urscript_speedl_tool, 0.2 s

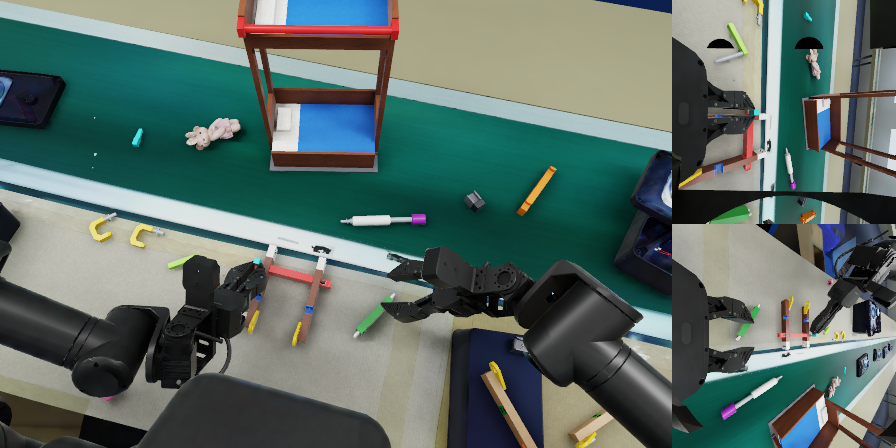R 103 809 212, -62 77 15, 25 0 97, 49. L -156 832 258, 23 69 68, 96 -6 -26, 11. Camera 881, 0 92 39, 100 0 0

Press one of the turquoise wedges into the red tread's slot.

speedl(in_tool([0.000, 0.000, 0.000, 0.00, 0.00, 0.00]), a=5) # right
rq_move(136) # right
speedl(in_tool([0.000, 0.000, 0.000, 0.00, 0.00, 0.00]), a=5) # left
rq_move(255) # left
